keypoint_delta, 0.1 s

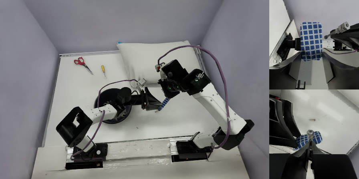R 156 689 343, -24 89 39, 84 -1 55, 6. L 122 749 308, 99 5 10, 5 -100 -3, 51. Camera 969, -1 88 47, 100 1 0

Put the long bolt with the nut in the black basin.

R498497500500496506490496500 L501499499498540498502461495
